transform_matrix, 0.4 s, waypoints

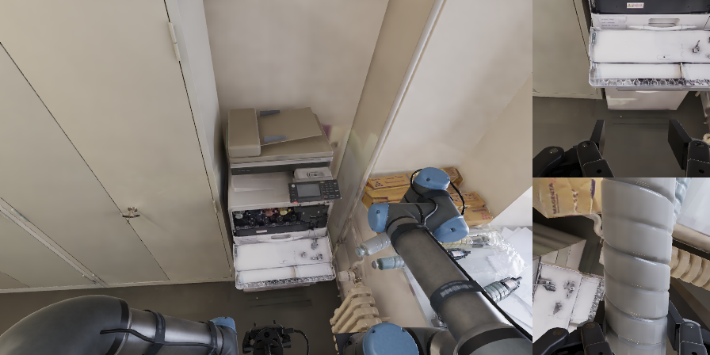R 334 -459 191, 1 0 -100, -93 -37 0, 49. L 102 11 79, 71 4 -71, 5 -100 0, 57. Camera -106 16 983, 69 -3 -72, -5 -100 0
right matrix: 0.369 -0.929 0.006 0.334 -0.929 -0.369 -0.001 -0.459 0.003 -0.005 -1.000 0.191; gripper: 0.049
left matrix: 0.704 0.054 0.708 0.102 0.039 -0.999 0.038 0.011 0.709 0.001 -0.705 0.079; gripper: 0.057

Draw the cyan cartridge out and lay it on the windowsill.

right matrix: 0.357 -0.934 -0.004 0.322 -0.934 -0.357 0.002 -0.479 -0.003 0.003 -1.000 0.189; gripper: 0.009
left matrix: 0.705 0.053 0.707 0.102 0.038 -0.999 0.038 0.011 0.708 0.000 -0.706 0.079; gripper: 0.058
